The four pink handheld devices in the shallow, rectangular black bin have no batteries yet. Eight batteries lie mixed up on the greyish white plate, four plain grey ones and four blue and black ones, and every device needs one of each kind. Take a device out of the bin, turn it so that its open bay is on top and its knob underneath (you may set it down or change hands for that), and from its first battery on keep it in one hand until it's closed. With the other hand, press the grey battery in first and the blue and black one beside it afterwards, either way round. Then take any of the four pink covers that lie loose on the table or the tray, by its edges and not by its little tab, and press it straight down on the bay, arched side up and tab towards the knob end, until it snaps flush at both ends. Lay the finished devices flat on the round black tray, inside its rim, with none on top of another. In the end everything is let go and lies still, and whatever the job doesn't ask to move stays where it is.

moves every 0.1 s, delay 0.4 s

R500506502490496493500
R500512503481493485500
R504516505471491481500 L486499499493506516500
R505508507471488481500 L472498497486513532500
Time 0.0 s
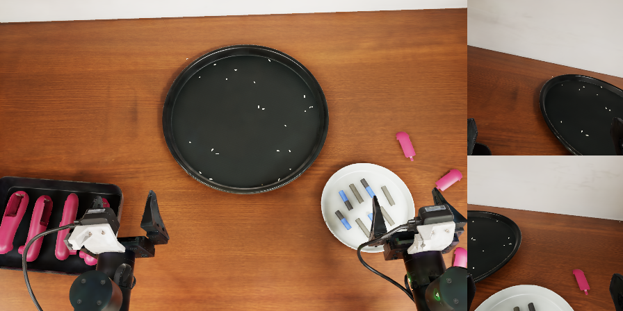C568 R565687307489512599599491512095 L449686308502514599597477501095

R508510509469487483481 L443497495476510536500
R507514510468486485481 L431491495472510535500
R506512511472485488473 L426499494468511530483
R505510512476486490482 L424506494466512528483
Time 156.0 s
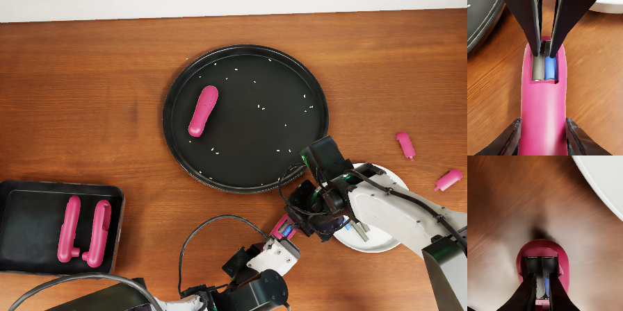C568 R522726304458591496567527431010 L511727293537566566574522436030

R499488508505499501500 L497502500
R499488508506499501500 L497502500
R498488509506499501500 L497502500
R519478521510498498500 L497502500
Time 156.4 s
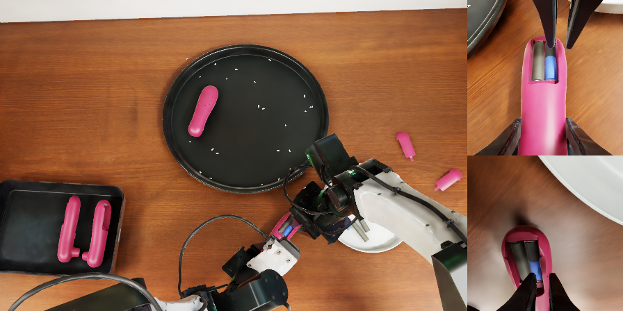C568 R524724302460591492567523430010 L511727293537566566574522436030

R540468533515497494500 L497502500
R561465541516500490500 L497502500
R572469540514500487500 L497502500
R580481533508501485500 L497502500
R582490529505501484500 L497502500
R583493528504501484509 L497502500
R583497525503501483509 L497502500
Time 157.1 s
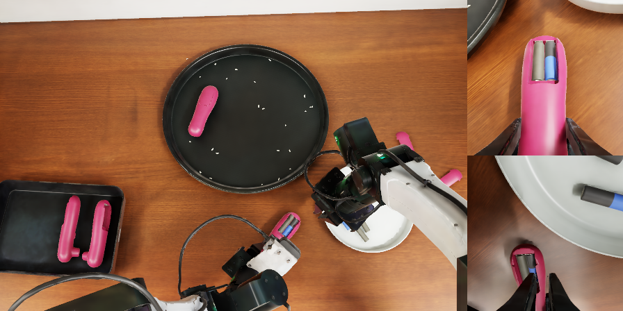C568 R540716310466594499566523428010 L511727293537566566574522436030

R584497525503502483509 L497502500
R583497526503503484505 L497502500
R579501525503503485507 L497502500
R575504523503503486505 L497502500
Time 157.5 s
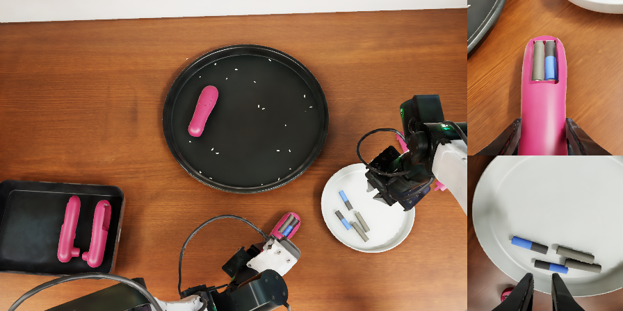C568 R566714318479598503562516423018 L511727293537566566574522436030

R562508517501502488507 L497502500
R552511514501502490505 L497502500
R534515509499501493507 L497502500
R522519506497500495505 L497502500
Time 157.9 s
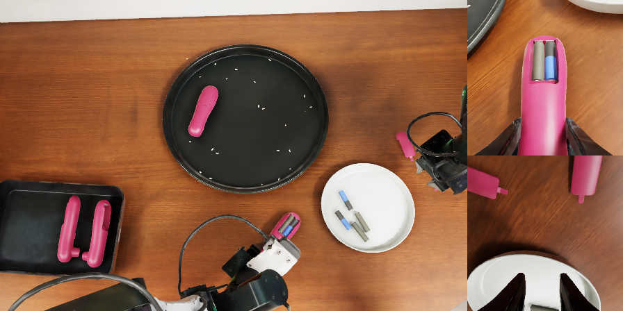C568 R591715325491599506558510419027 L511727293537566566574522436030

R513516505497499497500 L497502500
R510512505498499497500 L497502500
R510504505500499497500 L497502500
R510500506501500496500 L497502500
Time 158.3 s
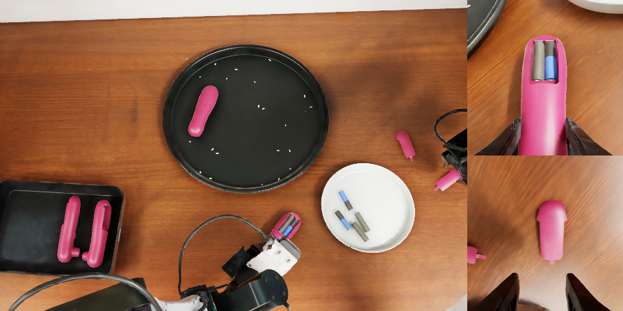C568 R602720328496600505556506417036 L511727293537566566574522436030

R509498506502500496500 L497502500
R509498506502500496500 L497502500
R508498505501500497500 L497502500
R508498504501500497500 L497502500
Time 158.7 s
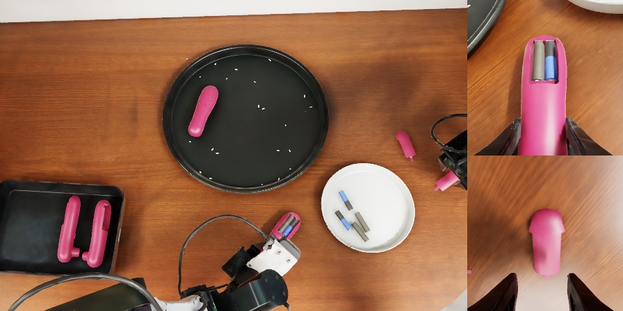C568 R602724328496600502556504418036 L511727293537566566574522436030

R507498503 L497502500
R505499501 L497502500
R503500501 L497502500
L497502500
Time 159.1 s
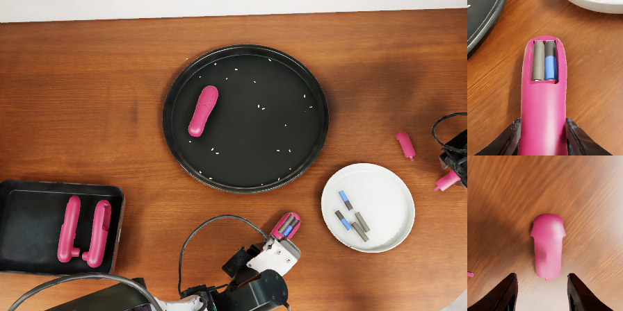C568 R603723329497600504557505418036 L511727293537566566574522436030

L497502500
L497502500
L497502500
R499506499498500500500 L497502500
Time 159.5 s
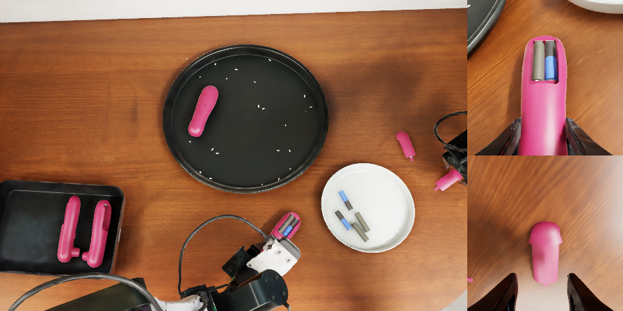C568 R605723329499600504557504418036 L511727293537566566574522436030

R499512498497499501500 L497502500
R499517498496499501500 L497502500
R499517498496499501500 L497502500
R499514499 L497502500
R499510500 L497502500
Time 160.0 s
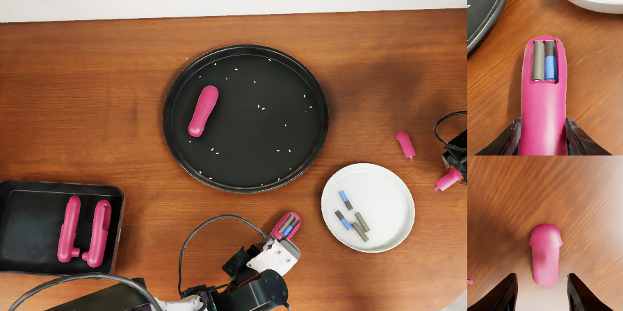C568 R605725329499600503557503418036 L511727293537566566574522436030

R499506500 L497502500
R498505498 L497502500
R498504497 L497502500
R497503497 L497502500
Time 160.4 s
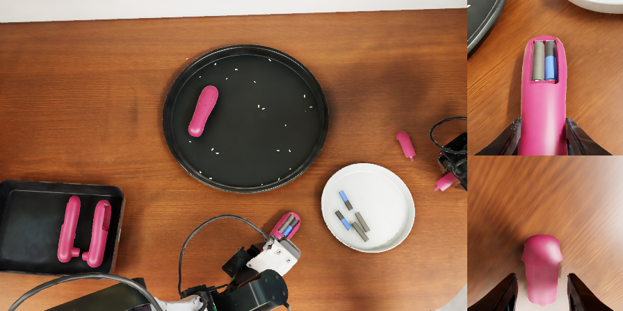C568 R605730329498600500557501418036 L511727293537566566574522436030

R497503496 L497502500
R498502497 L497502500
R497502497 L497502500
R497502497 L497502500
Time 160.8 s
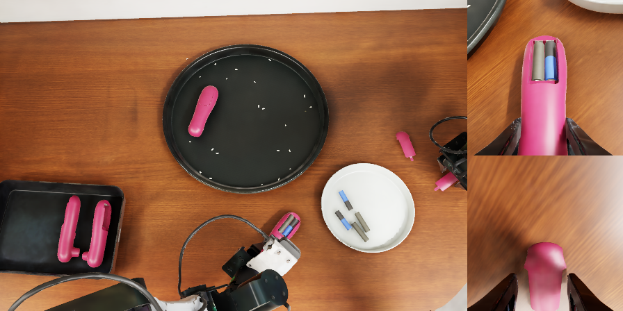C568 R605731329498600500557501418036 L511727293537566566574522436030

R498502497 L497502500
R498502497 L497502500
R498502497 L497502500
R498502497 L497502500
R498502497 L497502500
R499502497 L497502500
R499502497 L497502500
R499502497 L497502500
R499501498 L497502500
L497502500
L497502500
L497502500
R500500500499500501473 L497502500
R500500500499500501473 L497502500
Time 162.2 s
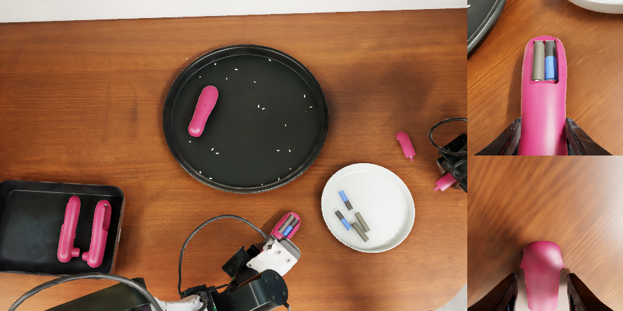C568 R605731329498600500557501418036 L511727293537566566574522436030

R500499501500500500487 L497502500
R500499502500500500489 L497502500
R500499502500500500489 L497502500
R501499502500500500489 L497502500
R501479508503501499490 L497502500
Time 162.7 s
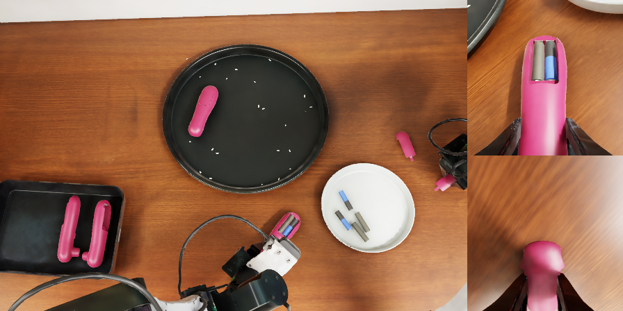C568 R605731329498600499557501418021 L511727293537566566574522436030

R501458514506501498490 L497502500
R485457507505500499490 L497502500496493494490
R469460498504499500490 L497502500493487488490
R444462490504496501490 L497502500491484485490
R429467484504494502490 L498502499490484483490
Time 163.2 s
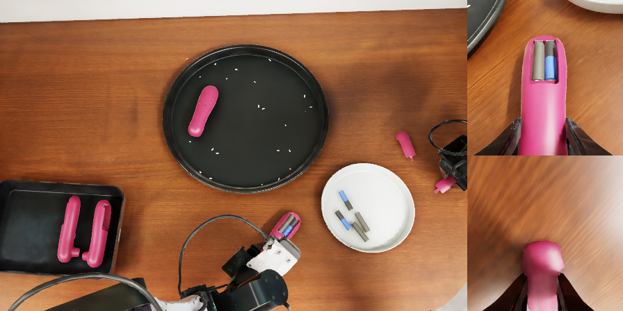C568 R604729327496600495557498418021 L511727293537566566574522436030

R420472481504493503490 L500502498491488486490
R418476480504494503490 L502502497492492489490
R418481479503495504490 L503502497494496492490
R418484478503495504490 L504502496495499494490
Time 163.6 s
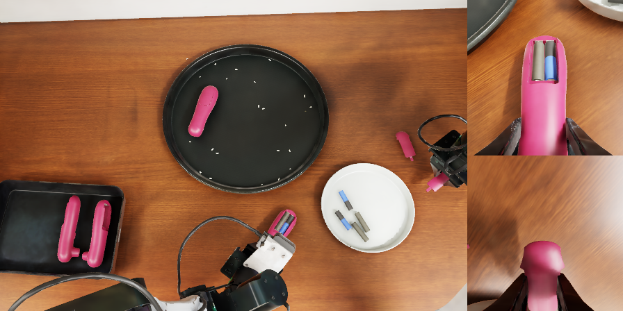C568 R591720324497600494563498422021 L509727294535565567583511446030

R418486482504495505490 L505502496495501496490
R416486485505495505490 L505502496496501496490
R418491485504494505490 L505502496496501497490
R419495485503494505490 L505502496496502497490
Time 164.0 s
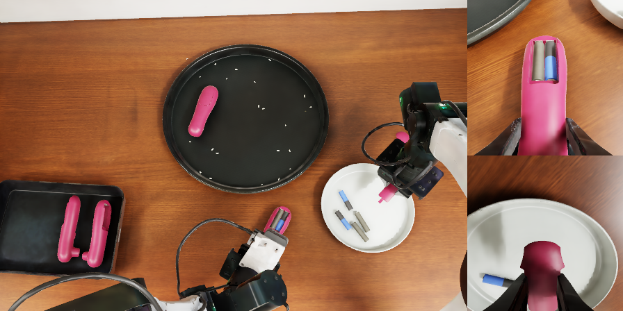C568 R563715318496600494574499432021 L509727294534565568588504452030

R430500487502495505490 L505502496496502497490
R439505488501496505490 L505502496496502497490
R456507489500498504490 L505502496496502497490
R466505492500499504490 L505502496497502497490
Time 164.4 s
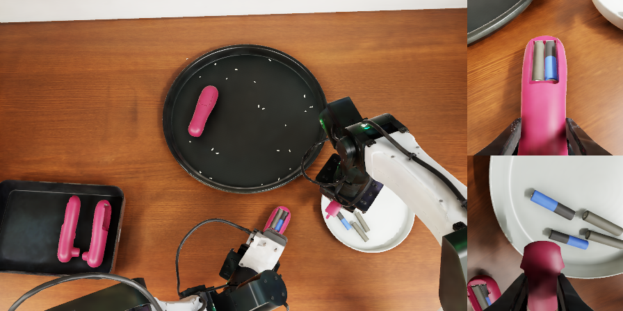C568 R537715310495600493583500444021 L509727294534564568588504453030

R477503498500501503490 L505502496497502497490
R483501502500501503490 L504502496497502498490
R487498504501502504490 L504502496496502498490
R488495505502501504490 L504502496497502498490
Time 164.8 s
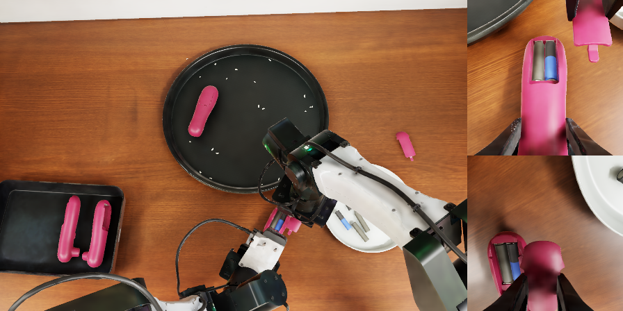C568 R523719305495599490587499450021 L508727294534565568588503453030

R489493505503501504490 L505501496497502497490
R489493505503501504490 L505501496497502498490
R490494504503501504490 L505502496497502498490
R490494504502501504490 L505501496497502498490
